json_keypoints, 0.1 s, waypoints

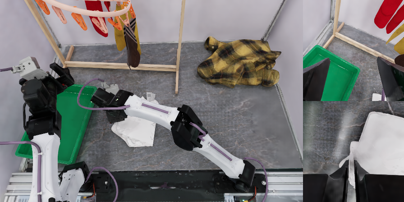R 266 200 41, 40 24 -88, 31 -94 -12, 9. L 318 377 300, 96 25 -13, 28 -92 29, 84. Camera -173 1 946, 50 4 -86, 1 -100 -4
{"right": {"points": [218.3, 170.7, 146.9, 261.8, 213.5, 42.6, 270.9, 186.3, 39.2]}, "left": {"points": [202.7, 346.8, 316.4, 332.4, 329.2, 315.3, 303.1, 424.8, 285.3]}}

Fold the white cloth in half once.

{"right": {"points": [218.5, 170.7, 146.7, 264.5, 209.9, 42.6, 270.8, 191.1, 40.2]}, "left": {"points": [203.0, 345.9, 316.6, 332.8, 329.3, 316.4, 303.0, 424.7, 286.2]}}
